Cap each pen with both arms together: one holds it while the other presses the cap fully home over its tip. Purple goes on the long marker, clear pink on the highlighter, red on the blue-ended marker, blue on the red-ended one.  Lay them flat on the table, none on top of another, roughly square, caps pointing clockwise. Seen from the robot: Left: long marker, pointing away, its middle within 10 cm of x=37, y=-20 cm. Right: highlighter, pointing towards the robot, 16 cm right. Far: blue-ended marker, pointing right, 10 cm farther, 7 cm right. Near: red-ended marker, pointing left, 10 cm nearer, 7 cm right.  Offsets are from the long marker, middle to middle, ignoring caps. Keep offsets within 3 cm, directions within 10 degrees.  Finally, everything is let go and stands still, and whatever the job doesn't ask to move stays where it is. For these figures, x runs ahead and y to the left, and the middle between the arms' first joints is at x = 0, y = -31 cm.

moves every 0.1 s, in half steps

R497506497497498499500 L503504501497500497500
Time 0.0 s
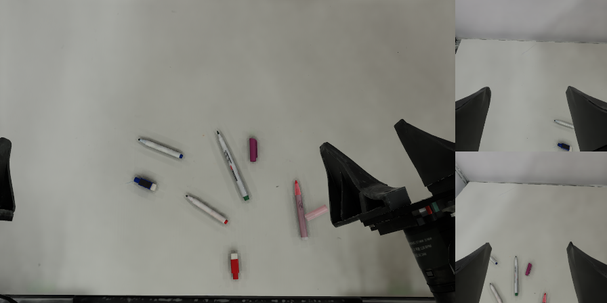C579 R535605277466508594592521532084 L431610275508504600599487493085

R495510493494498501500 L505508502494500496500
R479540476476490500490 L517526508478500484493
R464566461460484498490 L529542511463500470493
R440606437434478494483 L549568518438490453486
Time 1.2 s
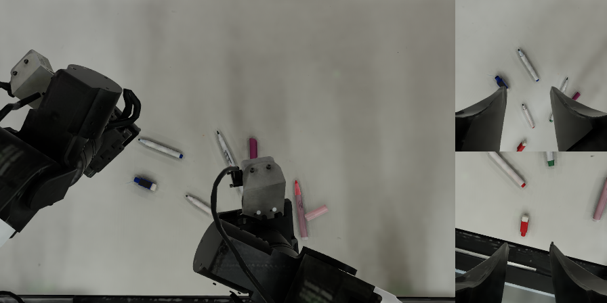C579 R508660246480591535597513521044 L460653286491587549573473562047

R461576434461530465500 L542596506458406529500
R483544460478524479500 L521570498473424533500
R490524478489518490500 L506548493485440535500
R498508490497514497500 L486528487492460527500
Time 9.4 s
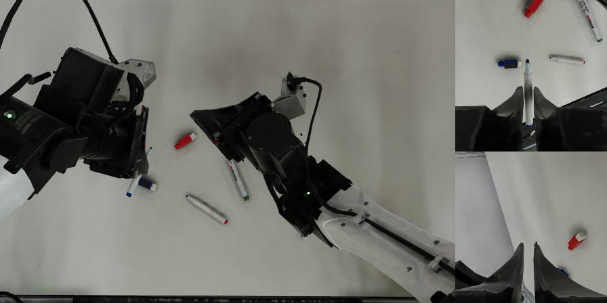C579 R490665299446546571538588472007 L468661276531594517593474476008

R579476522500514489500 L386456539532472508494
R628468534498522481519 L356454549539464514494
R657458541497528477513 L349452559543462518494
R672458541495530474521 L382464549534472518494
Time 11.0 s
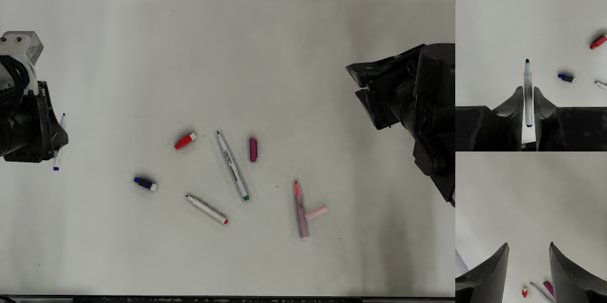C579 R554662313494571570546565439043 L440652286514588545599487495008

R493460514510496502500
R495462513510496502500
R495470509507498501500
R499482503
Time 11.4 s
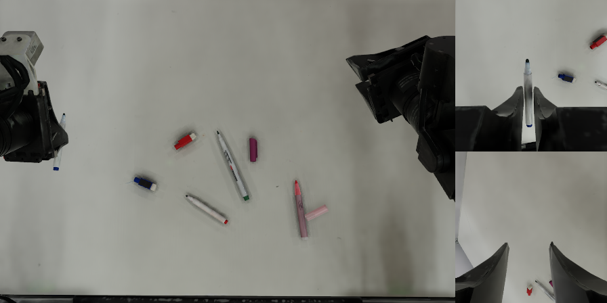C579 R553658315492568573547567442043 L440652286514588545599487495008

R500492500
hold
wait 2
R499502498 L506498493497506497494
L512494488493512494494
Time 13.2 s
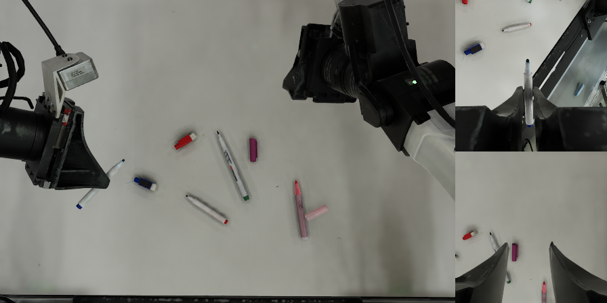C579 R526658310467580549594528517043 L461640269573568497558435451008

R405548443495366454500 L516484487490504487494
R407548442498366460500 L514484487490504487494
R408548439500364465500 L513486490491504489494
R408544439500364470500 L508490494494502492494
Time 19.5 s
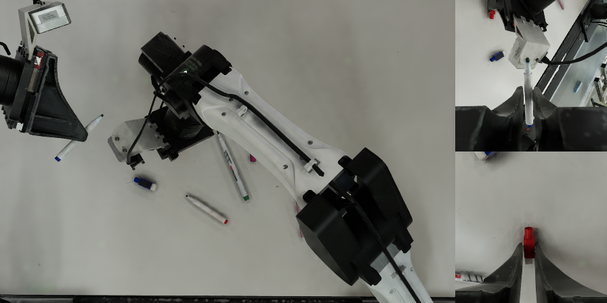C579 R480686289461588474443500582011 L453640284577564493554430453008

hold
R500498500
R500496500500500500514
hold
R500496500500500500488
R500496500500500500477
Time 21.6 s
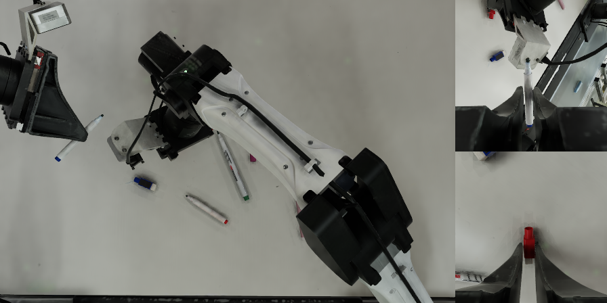C579 R479685289461588474443500582011 L453640284577564493554430453008

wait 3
R502492499
R502484499
R503454501503500503490
R503428501504498505490
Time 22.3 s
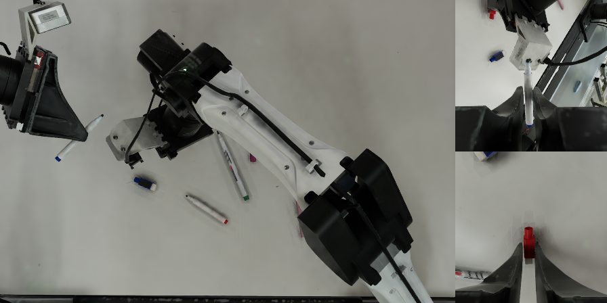C579 R479684289461588474443500582011 L453640284577564493554430453008

R514392512524492525490 L520508496
R523358523543486544490 L541514493501500502494
R535330531567478565490 L580526487
R530310555588476582490 L613528488507500501494
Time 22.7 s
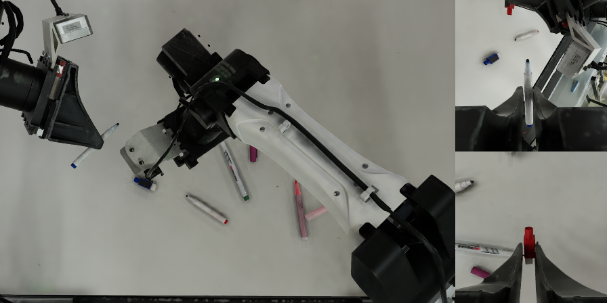C579 R486670288451585483439481577011 L459645282576564488553428456008

R512324562594474581490 L607514501513498499494
R496350556593474573490 L588498521516494497494
R474398535569480553490 L552486540518490497494
R465438515546486535490 L530482544515488495494
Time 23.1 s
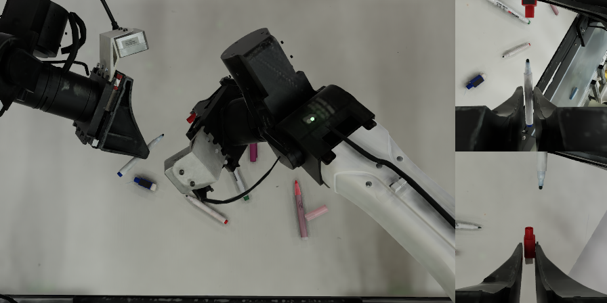C579 R488651293428569505445438556011 L472649280576564487553428454008

R466460508527492523490 L519484533512490497494
R476470504518496516490 L514484527510494498494
R484476498512496512490 L511484521510496498494
R490478498510498509490 L510484518510498498494
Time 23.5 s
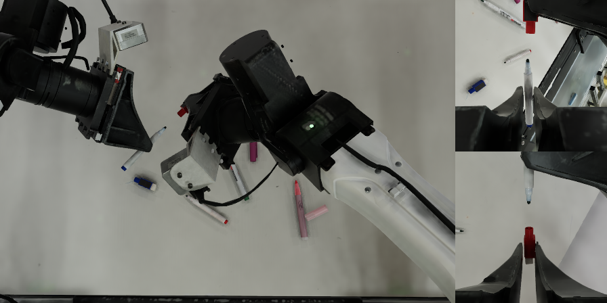C579 R485649294424565508447432551011 L473648282577563490554428456008

R494480496508498508490 L509484516511498500494
R496482495508500508490 L509484516511500500494
R496482495508500508490 L509484516511500500494
R497482497508500508490 L506486515511500500494
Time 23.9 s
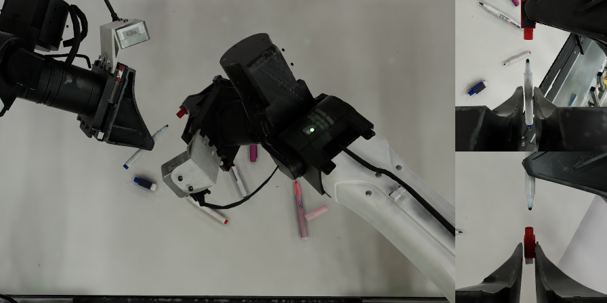C579 R485649294424564508448431550011 L474648283577563491553429454008

R496482500505500507490 L503490512508498499494
R497488503 L499494507
L497496503
R502504499 L498496501
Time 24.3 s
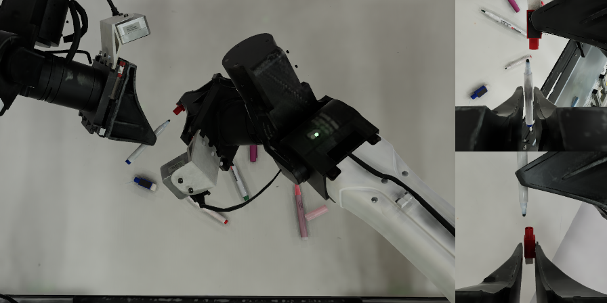C579 R484646294422561510450428547011 L475647285577563492553429453008

R502506499 L497496499
R504506498 L497496499
R504506498 L497496499
R502506499 L497496499
R502506499 L497498499
R502504499
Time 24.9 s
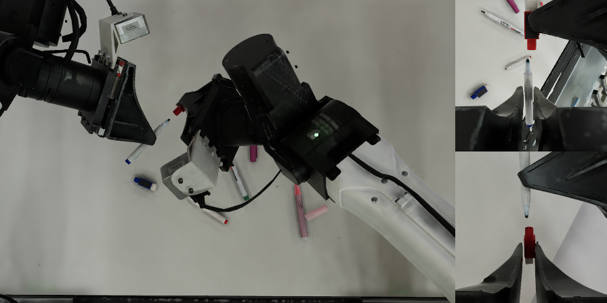C579 R484646294422561510450428548011 L475646285578563493553429453008

R502504499
R502504499 L497504499
R502504499 L497504499
R502504499 L497504499
R502504499
R502504499
R502504499
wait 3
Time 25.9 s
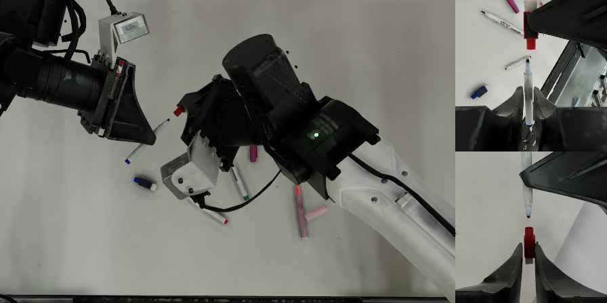C579 R485647294422562509450428548011 L475646285577563493553430453008

hold
R498502501
R496504500
R493504499
R493506499499498498490
R490506498
R490506498
R490504498
R491504500
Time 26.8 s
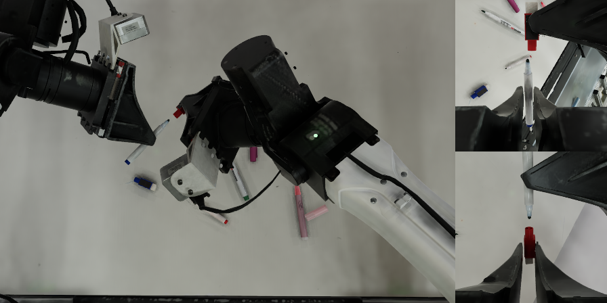C579 R484647293422562509449429549011 L474647284577563493553430453008

R492504501
R493504503
R493504503
R493502503
R493500503
R495494504
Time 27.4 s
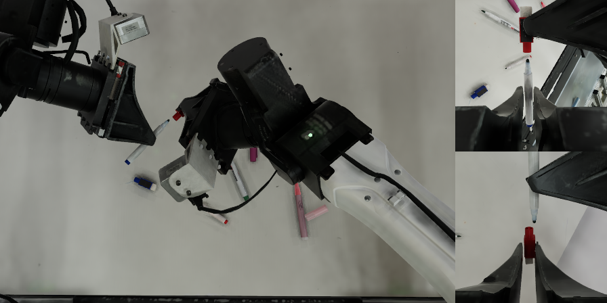C579 R484649293423563508448430549011 L474647284577563493553430453008

R496490506
R496488506
R498492505
hold
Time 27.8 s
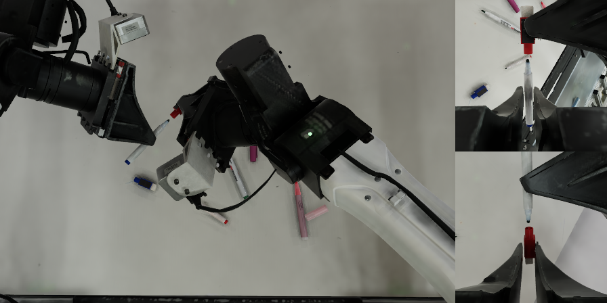C579 R483647293422562508449429548011 L474647284577563493553430453008

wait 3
R499502498
R496502495500498500490
R492502492
R490502487500496500490
R487502484502496499490
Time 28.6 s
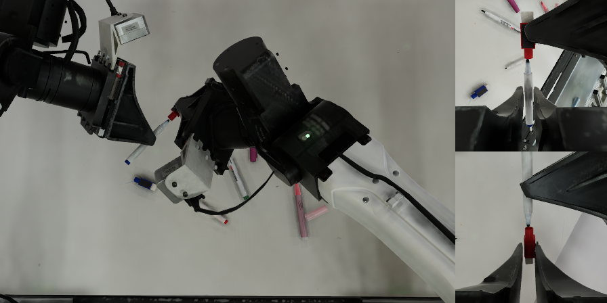C579 R482647292422562507448429548011 L474647284577563493553430453008

R484502483
R487502484504498498490
R487502484
R475498463497488503490 L508494518512502497494
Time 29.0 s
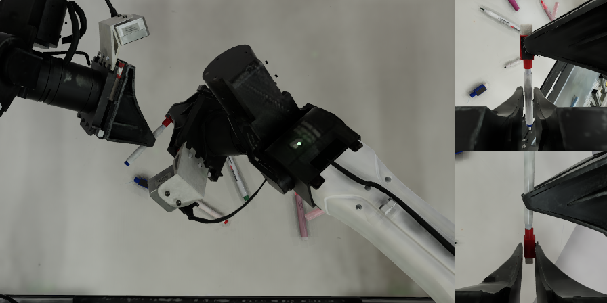C579 R480648290423563507446429546011 L474647284577563493553429454008

R465494443491480508490 L515488535520502491494
R452490414482468514490 L523478553531504486494
R440486387476458519490 L527470573542504482494
R431480360469448524490 L534460590553504477494
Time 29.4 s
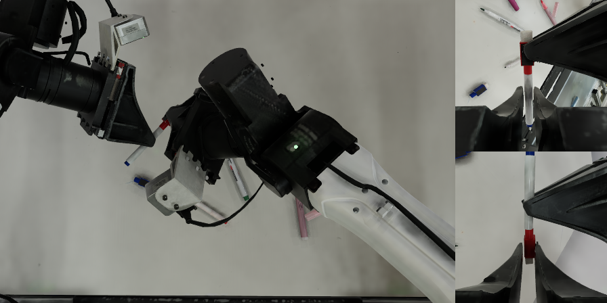C579 R479647289423563506446429546011 L474647284577563493553429453008

R424476335464438527490 L542450606565506474494
R425476336464438527490 L542450606565506474494
R426476338464440527490 L541450604563506475494
R445484382474456520490 L530464579549504481494
R462490427484472513490 L519478555531502486494
R484496468492488506490 L508490529515500494494
R508500508502504499490 L499500503500500500494
R504500505
R503500503
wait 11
R502500499500500500516
R502502499500500500516
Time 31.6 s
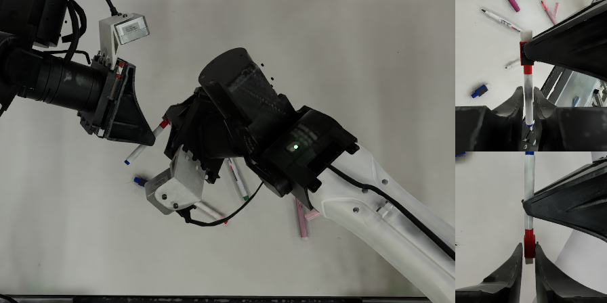C579 R479647290423563507446429545018 L474647284577563493553430453008

R502502499500500500514
hold
hold
hold
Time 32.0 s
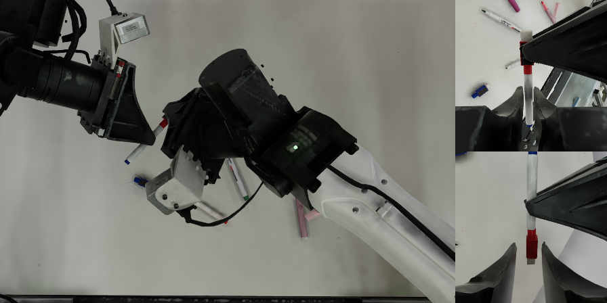C579 R480648289423563507446429546026 L474647284577563493553430453008

hold
R502492495
R506488493
R514476483
R526462475
R529464472494506501500
R530472474488512497500
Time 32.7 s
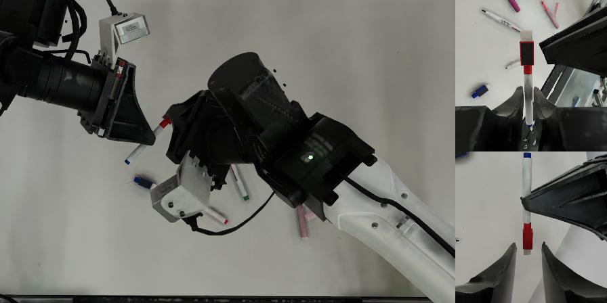C579 R482643287422562508448428545026 L474647284577563493553430453008

R526502480473530492500
R529530485462546488500
R533546490449568487500
R535554489440584487500
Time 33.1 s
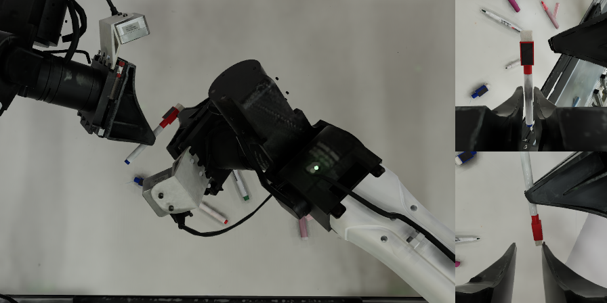C579 R485645286426566514457438565026 L474647284577563493553430453008

R538556492435602491500 L504504505503504503494
R541558495434612494500 L509510511509508505494
R545564498436620499507 L529534542528526514494
R547572497440626502507 L547558569547542523494
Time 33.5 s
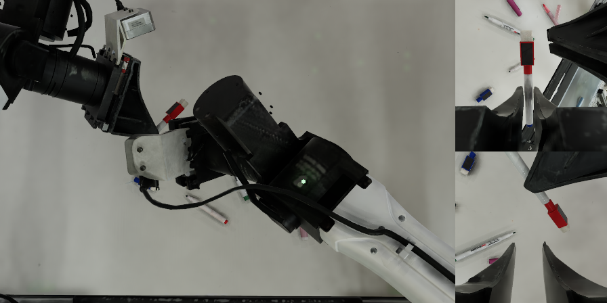C579 R489650285437572529497460592030 L477648288576565492551433447008

R548578499445628509510 L564584597567562534494
R544578501451630513506 L568602612578572540494
R540574502460628519508 L565612624586580543494
R535566506469628524505 L559616631589584544494
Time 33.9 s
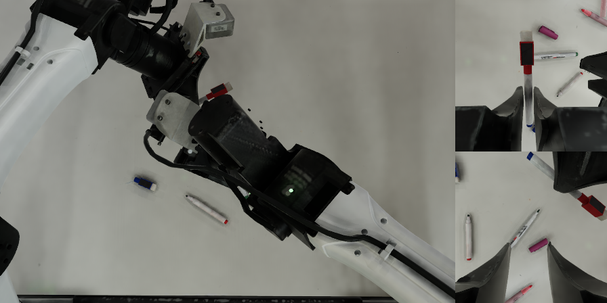C579 R496660283455579543551483584040 L491663303563577491534462414008

R528556510480616528505 L544614616579578542494
R523546512486604528500 L531612602569570538494
R515536515495582524500 L509590566548548529494
R509530516499564518500 L497568547535530520494
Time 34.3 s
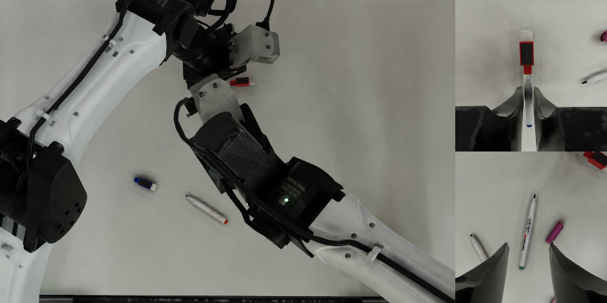C579 R500666283469579553585497553043 L498680315550586495506490401008

R504532514500542511500 L489540529523514514494
R501534513502526506500 L490526522517508510494
R500532511503516501500 L490524513510504509494
R501530508504510498500 L490522507508502508494
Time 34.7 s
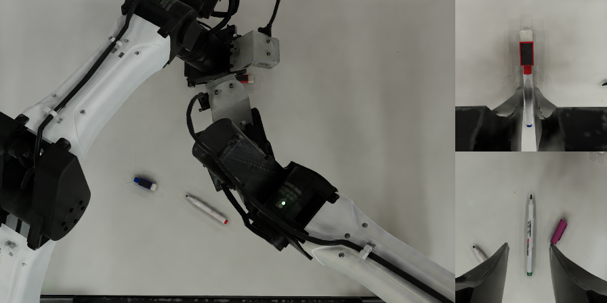C579 R501669284472578556591502542043 L498682318549587499502497400008

R500520509503506497500 L490520502506502508494
R500514509505504496500 L489522500504500509494
R500512509504502494500 L489516500504500509494
R501512508504502494500 L489514500503500507494
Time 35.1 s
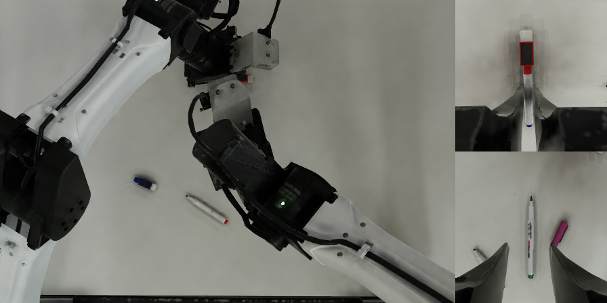C579 R500669284472577557591503541043 L498683319548587499502498400008

R502514506502502495500 L491514500503500507494
R502512506502502495500 L496508500
R502508504
hold
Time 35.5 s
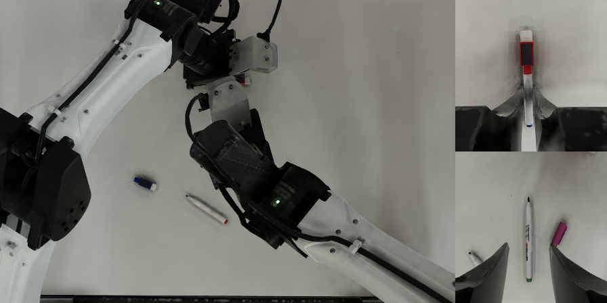C579 R501671285474577558592501540043 L496685319546589500502500400008

hold
hold
hold
hold
